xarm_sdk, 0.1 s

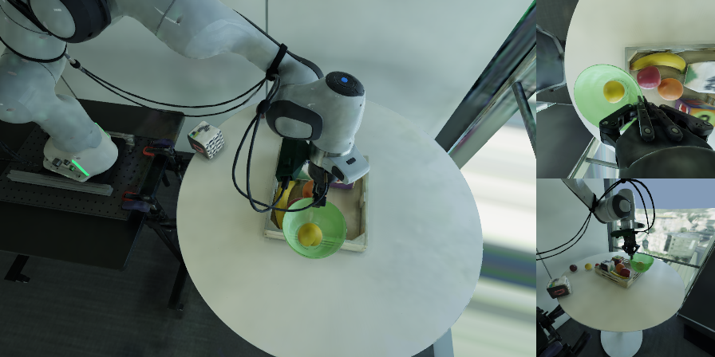R 701 -100 153, 0 -17 -99, 0 99 -17, 4. Camera 638 -479 874, -8 51 -86, 99 17 1
arm.set_servo_cartesian([701.2, -99.6, 153.2, -170.1, 0.0, 179.8])
arm.set_gripper_position(41)

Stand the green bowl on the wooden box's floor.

arm.set_servo_cartesian([729.0, -67.5, 157.1, -168.7, 0.2, 184.1])
arm.set_gripper_position(2)
